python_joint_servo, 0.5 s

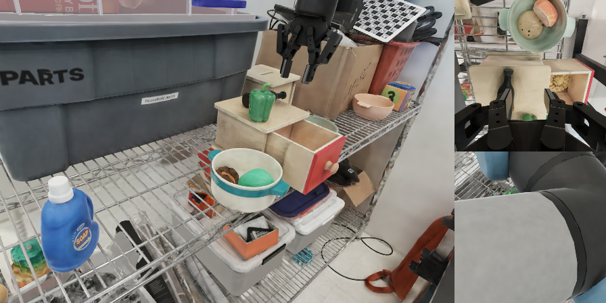R joints -205 -49 69 -102 -81 60, 717 -148 187, -5 20 -98, -100 -7 4, 44. Camera 360 371 346, 62 -60 -51, -65 -75 9
arm.servo_j([-3.584, -0.860, 1.207, -1.782, -1.409, 1.047])
arm.gripper.move(0.044)

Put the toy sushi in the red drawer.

arm.servo_j([-3.586, -0.865, 1.201, -1.773, -1.408, 1.048])
